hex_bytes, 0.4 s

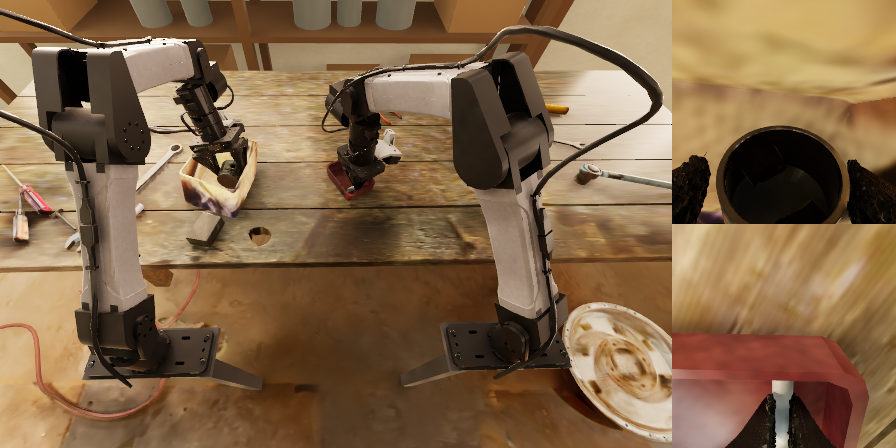R 59 538 459, 0 100 0, 51 0 -86, 8. L -248 520 486, 18 96 -23, 98 -19 -4, 69. Camera 555, 1 84 54, 100 -1 0

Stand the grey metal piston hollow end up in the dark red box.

7FA80F7FE7FC80A801C058068077FB7F78097FFDB3
